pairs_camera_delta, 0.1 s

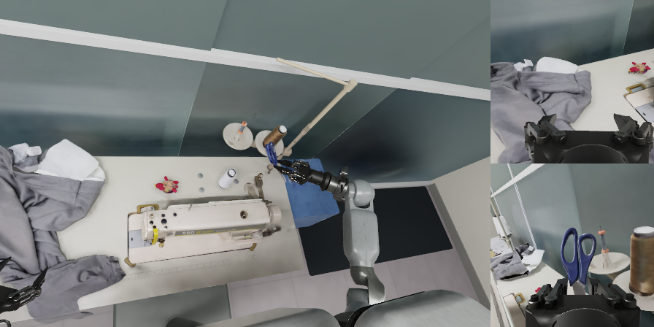R 119 3 1035, -94 -32 12, 31 -65 69, 32. L -551 254 711, -2 -44 90, 92 33 19, 89. Camera 1092, 35 -42 -84

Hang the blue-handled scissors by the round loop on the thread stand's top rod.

R: position x=-25 y=-39 z=-50 rotation rx=+0.9 ry=-6.5 rz=+2.4 grip=-32
